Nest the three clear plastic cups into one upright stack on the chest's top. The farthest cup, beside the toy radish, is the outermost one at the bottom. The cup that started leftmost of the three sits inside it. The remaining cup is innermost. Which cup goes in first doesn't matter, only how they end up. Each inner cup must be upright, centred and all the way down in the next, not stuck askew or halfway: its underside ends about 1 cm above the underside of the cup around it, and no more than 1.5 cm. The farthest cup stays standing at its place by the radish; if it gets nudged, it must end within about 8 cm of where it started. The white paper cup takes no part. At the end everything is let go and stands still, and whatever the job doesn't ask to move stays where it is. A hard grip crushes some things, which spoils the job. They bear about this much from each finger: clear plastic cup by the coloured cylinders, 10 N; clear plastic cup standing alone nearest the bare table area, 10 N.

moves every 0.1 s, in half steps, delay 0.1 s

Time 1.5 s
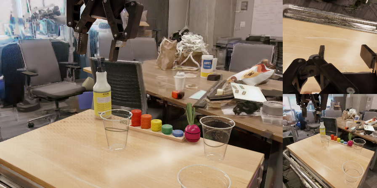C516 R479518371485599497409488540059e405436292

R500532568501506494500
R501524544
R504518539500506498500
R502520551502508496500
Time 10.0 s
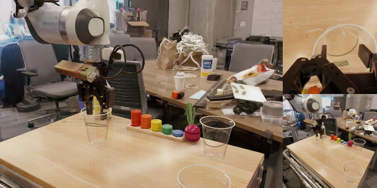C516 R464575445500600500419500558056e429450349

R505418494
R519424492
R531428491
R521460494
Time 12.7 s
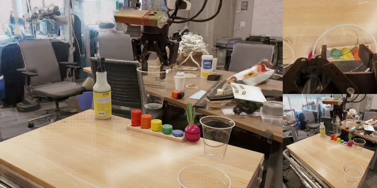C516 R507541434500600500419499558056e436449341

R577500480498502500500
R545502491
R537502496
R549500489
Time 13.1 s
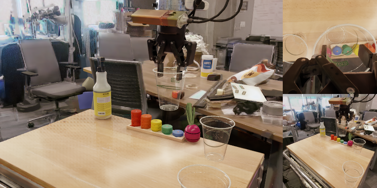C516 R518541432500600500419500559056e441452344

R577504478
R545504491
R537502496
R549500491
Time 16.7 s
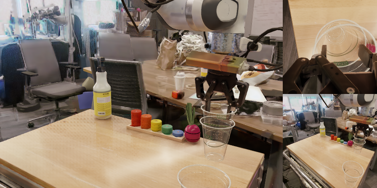C516 R550567423500600499419500559056e460472351

R500522502
R500514502
R498514502
R500516502
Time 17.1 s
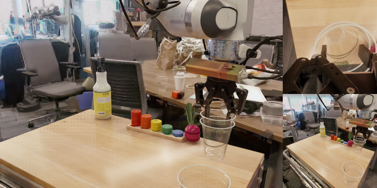C516 R550571423500600499419500559056e460473352

R500516502
R500510500
R500504500500498500491
R500502500500498500491
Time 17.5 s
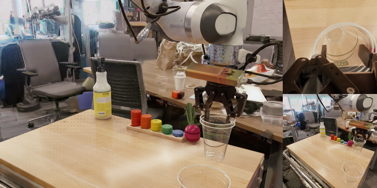C516 R550573423500600499419500559055e461474352

R500502500500500500493
hold
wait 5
R500466500
R500434500
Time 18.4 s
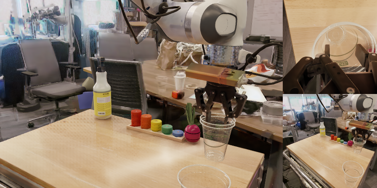C516 R550573423500600500419500558047e461474352

R486420466500500502509
R475438435500500502509
R471472418500500500507
R472484428
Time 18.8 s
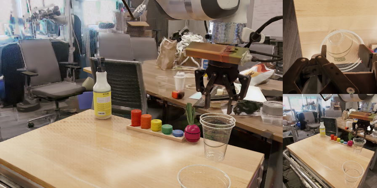C516 R548559415499600500419499559056e456464346

R473494439
R475496437
R475496433
R475496435
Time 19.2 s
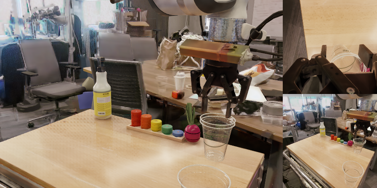C516 R543557402499600500419500559056e450454338

R475500435
R473502435
R473504435
R475506435
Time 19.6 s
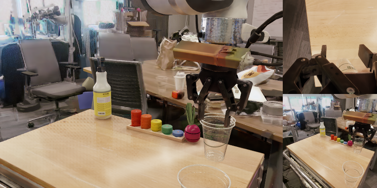C516 R538557388499600500419500559056e444447331

R475508435
R475510435
R475514437
R475516437
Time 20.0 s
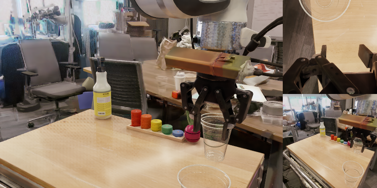C516 R533559375499600500419500559056e439443325

R478518443
R486510464
R489510475
R489514475
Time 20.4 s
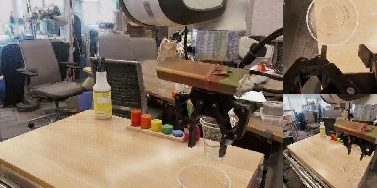C516 R529562365499600500419500559056e435441320

R489516469
R491510475
R492506483
R493506487
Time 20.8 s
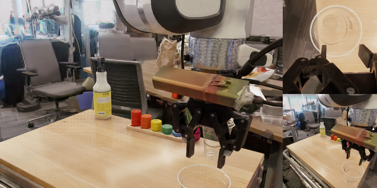C516 R528564361499600500419500559056e434440319

R496506485
R496506485
R494506485
R493506487
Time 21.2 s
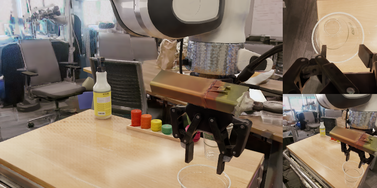C516 R527566358499600500419500559057e434440318

R497502492
hold
hold
hold
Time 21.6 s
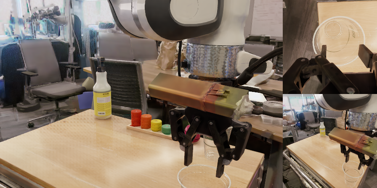C516 R526566357500600500419500559057e434440317

hold
R497504494
R497508492
R497510492
R500512496
R500514496
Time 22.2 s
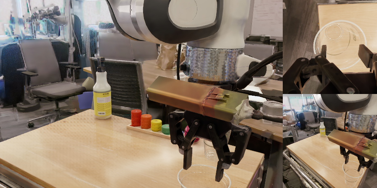C516 R526568356499600500419500559057e434440317

R502514498
R502514500
R500514502
R500516502
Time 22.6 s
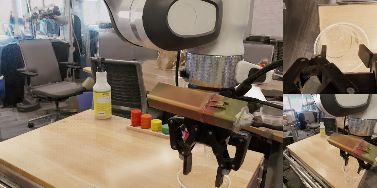C516 R526570355499600499419500559057e435440318

R500516502
R502514502
R502514502
R502512502
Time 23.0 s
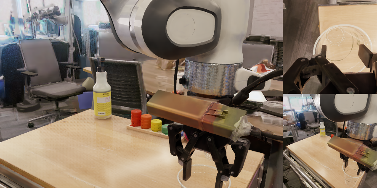C516 R526573355499600499419500559057e436441319

R500510502
R500508502
R500508502
R500510502
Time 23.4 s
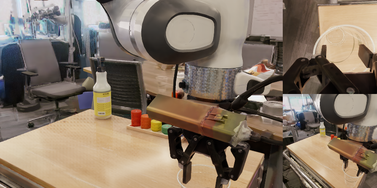C516 R526574355500600499419500559057e437441320

R500512502
R500512502
R500514500
R500500500
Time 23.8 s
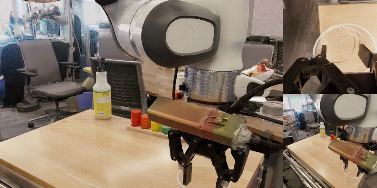C516 R526575355500600500419500559056e437441320

R500500500
hold
hold
hold
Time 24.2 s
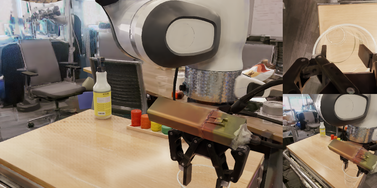C516 R526575355500600500419500559056e437441320

R500476500
R500450500
R500428500
R500430502
R501438508
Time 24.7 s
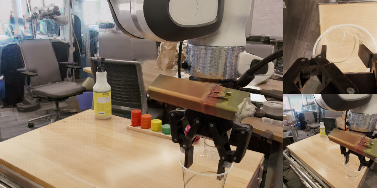C516 R526566355500600500419500558056e433439317

R502436514
R507436525
R511440531
R506470521
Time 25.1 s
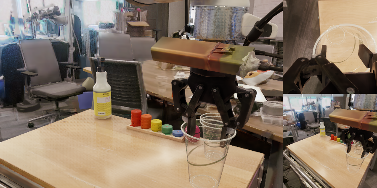C516 R527551359500600500419500558056e429438314

R502494504
R500506496
hold
hold
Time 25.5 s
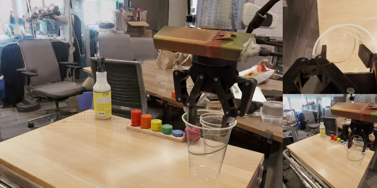C516 R528549361499600500419500559056e429438314

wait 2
R508482521
R515462544
R521458563
R521470563
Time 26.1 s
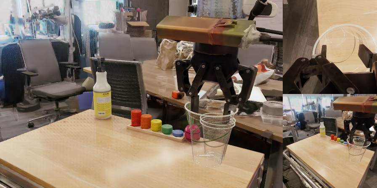C516 R530544367500600500419500558056e430438316

R520482553
R522482557
R523484563
R521490563
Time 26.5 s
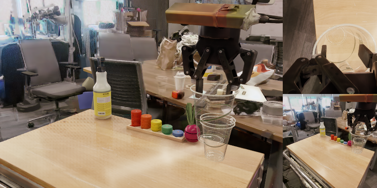C516 R534539379500600500419500558056e435441322

R521494561
R523492561
R523494561
R523500563500500500500
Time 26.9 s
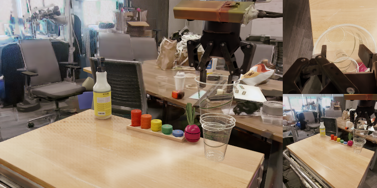C516 R539538392500600500419500558056e441445329

R523500563
R521500561
R521502561
R523504561
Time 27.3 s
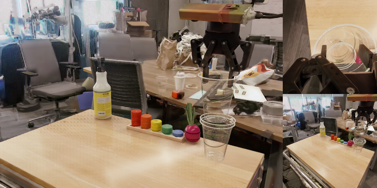C516 R543539403501600500419501558056e446451336

R522502559
R514500536
R509500525
R507500525
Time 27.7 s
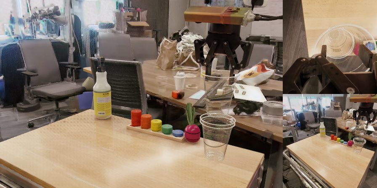C516 R547540414500600500419501558056e453459343

R511502531
R509502525
R506500517
R504500515
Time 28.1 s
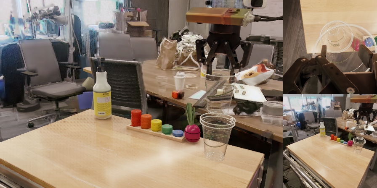C516 R549540419500600500419501558056e455463346

R504502517
R504500517
R504500515
R505498511
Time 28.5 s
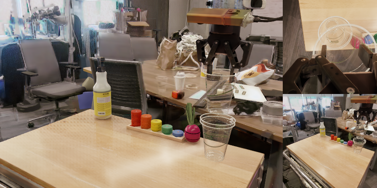C516 R550540422500600500419501558056e457466348

R501500506
hold
hold
hold
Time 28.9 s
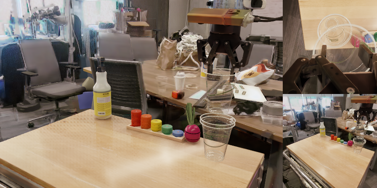C516 R550541423500600500419501558056e457467349

R500524500
R500550498
R502572500
R502574502
R500564502
